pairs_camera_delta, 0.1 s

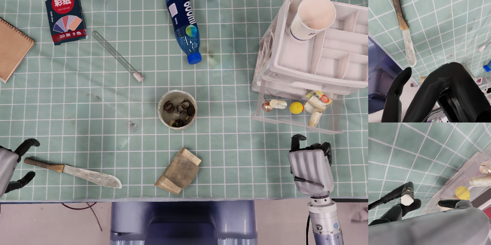R 314 57 698, 26 -48 84, -50 -81 -31, 30, tips 1 95 118, -12 122 145, -13 78 80, -33 85 79, -50 86 72. L -348 88 632, 48 -2 88, 25 -96 -16, 64, tips 18 86 130, 35 139 146, 29 86 80, 43 86 70, 61 88 61. Camera 801, -2 -11 -99

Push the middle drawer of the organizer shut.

R: position x=-9 y=+4 z=+17 rotation rx=+3.2 ry=-0.5 rz=+8.4 grip=+1 thumb thumb_x=+0 thumb_y=+0 thumb_z=-1 index index_x=+0 index_y=-1 index_z=+0 | L: rotation rx=+0.0 ry=+0.1 rz=+0.0 grip=+7 thumb thumb_x=+0 thumb_y=+0 thumb_z=+0 index index_x=+0 index_y=+0 index_z=+0 little little_x=+0 little_y=+0 little_z=+0
